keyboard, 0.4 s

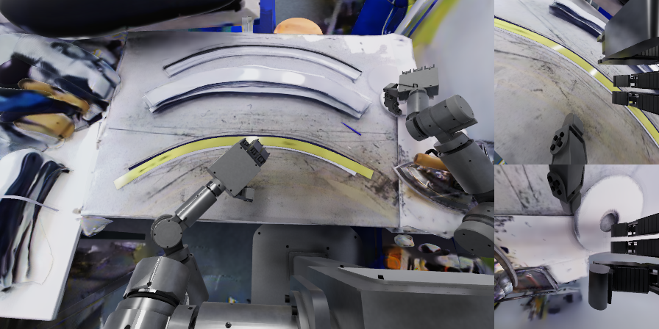R 547 689 464, 31 93 -21, -74 10 -67, 68, tips -59 -54 144, -78 -132 143, -55 -152 142, -6 -90 64. L -26 654 212, -13 99 9, 32 -5 95, 70, tips -58 73 136, -71 151 129, -50 177 130, -11 105 32. Camera 747, -2 94 33, 100 2 0

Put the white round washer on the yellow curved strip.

R> a3 f2 L> z3 middle 0 1 0
